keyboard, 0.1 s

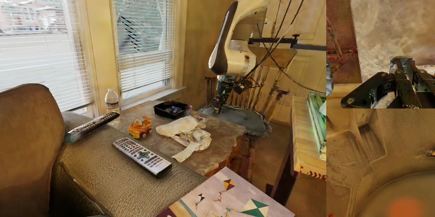R 279 378 842, -9 99 10, -67 1 -74, 13. Camera 460, 0 40 92, 100 -1 0

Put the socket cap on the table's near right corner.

> d8 f9 s5 x13
